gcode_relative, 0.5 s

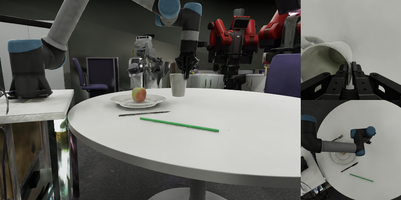R 666 -123 134, -3 10 -99, 40 -91 -10, 6. Camera 237 -889 180, 31 93 -19, 95 -32 0

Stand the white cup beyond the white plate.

G91 G1 X1.4 Y2.7 Z-0.7 A0.2 B0.1 C1.8 S0.2
